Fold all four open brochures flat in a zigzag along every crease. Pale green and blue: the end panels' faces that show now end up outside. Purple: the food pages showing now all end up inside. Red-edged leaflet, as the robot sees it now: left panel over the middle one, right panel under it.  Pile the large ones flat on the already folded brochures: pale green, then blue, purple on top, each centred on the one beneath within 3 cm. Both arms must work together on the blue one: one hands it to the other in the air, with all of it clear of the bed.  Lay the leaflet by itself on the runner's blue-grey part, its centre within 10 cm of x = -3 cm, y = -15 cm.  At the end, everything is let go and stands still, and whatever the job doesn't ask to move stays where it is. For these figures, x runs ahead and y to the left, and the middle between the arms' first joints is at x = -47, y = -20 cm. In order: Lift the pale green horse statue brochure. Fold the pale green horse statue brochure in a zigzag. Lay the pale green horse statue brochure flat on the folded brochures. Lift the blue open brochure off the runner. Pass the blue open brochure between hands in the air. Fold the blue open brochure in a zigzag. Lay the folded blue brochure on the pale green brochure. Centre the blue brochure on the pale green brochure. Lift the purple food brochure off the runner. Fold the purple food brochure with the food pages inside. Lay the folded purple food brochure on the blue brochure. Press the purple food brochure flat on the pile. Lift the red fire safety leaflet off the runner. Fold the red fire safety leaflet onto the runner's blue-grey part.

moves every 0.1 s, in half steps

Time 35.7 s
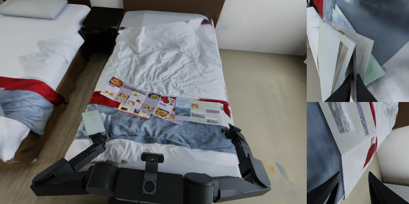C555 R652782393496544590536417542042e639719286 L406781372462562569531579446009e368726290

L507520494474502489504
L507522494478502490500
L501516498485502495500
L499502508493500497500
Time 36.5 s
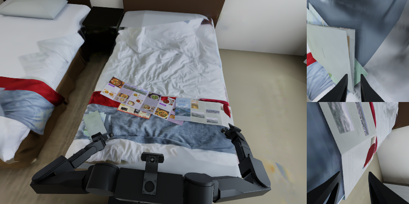C555 R652782393496544590536417542042e639719286 L408786370469576558537565434019e368725292

L497490507
L499490508
L505482498
L511474485
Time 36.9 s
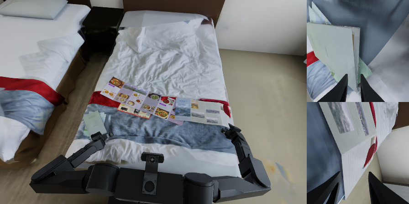C555 R652782393496544590536417542042e639719286 L407784370467575558536566435019e367723292

L517462477502502501500
L522456475504502500500
L518440480511504505500
L514422489516504507500
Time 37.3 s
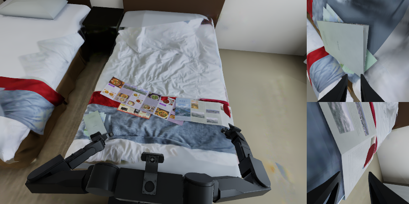C555 R652782393496544590536417542042e639719286 L409774368465570561535571439019e366719291

L511446494513504506500
L511480494504504502500
L507504490
L508504493
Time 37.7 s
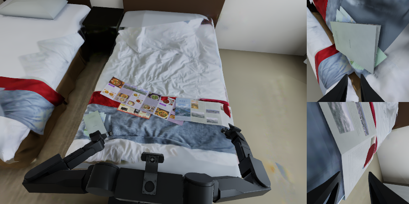C555 R652782393496544590536417542042e639719286 L409769368463567565532575441019e365715292

L508504493
L508502493
L508502493
L505504494
L502502496
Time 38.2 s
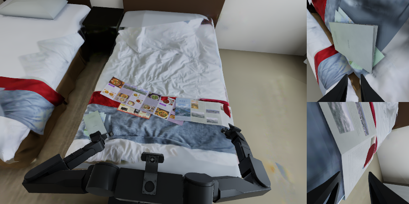C555 R652782393496544590536417542042e639719286 L409769367464567565532574441019e365715291

hold
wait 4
R497508501
R497516501
R495524502499500502500
